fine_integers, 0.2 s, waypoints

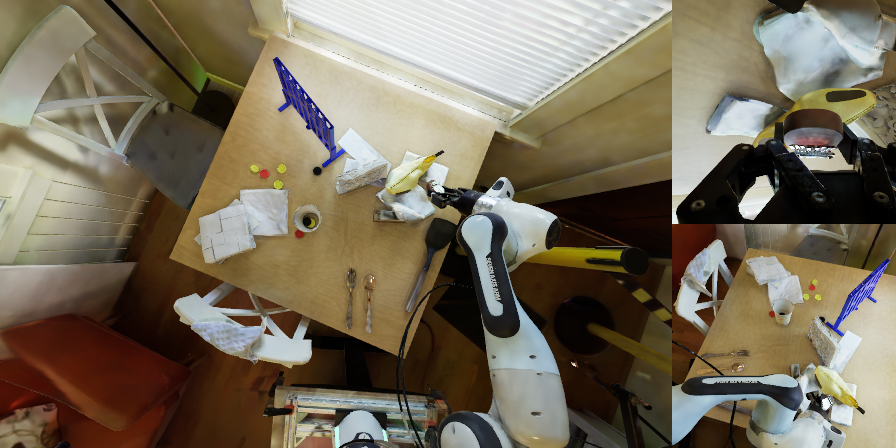R 800 -188 109, 39 44 -81, -31 89 33, 52. Camera 618 122 962, 6 1 -100, 7 -100 0
79974,-18832,10901,-3179,25891,5639,5240

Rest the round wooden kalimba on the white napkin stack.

78981,-18043,11062,-3293,25917,5823,1266
